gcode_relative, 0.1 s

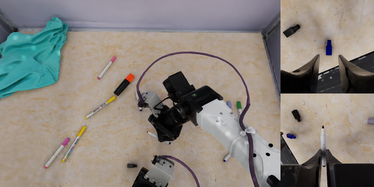R 266 -80 81, -18 53 -83, 81 -40 -43, 8. L 104 -28 47, 36 -17 -92, -48 -87 -2, 34. Camera 163 -17 747, 36 1 -93, 1 -100 -1

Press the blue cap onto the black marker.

T1 G91 G1 X0.0 Y0.0 Z0.0 A0.0 B0.0 C0.0 S0.0
T2 G91 G1 X-0.4 Y0.1 Z-3.9 A0.1 B0.2 C0.5 S34.5
